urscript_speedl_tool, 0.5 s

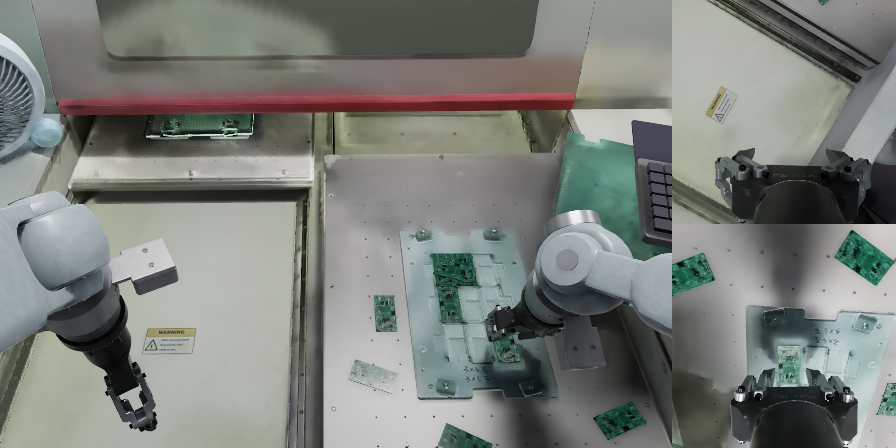R 258 771 429, -3 96 26, -100 -1 -8, 46. L -244 678 296, 0 100 0, 51 0 -86, 100. Camera 857, 0 76 65, 100 0 0

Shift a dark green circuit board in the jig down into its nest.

speedl(in_tool([0.005, -0.001, 0.019, 0.00, 0.00, 0.00]), a=5) # right
rq_move(144) # right
speedl(in_tool([0.000, 0.000, 0.000, 0.00, 0.00, 0.00]), a=5) # left
rq_move(1) # left
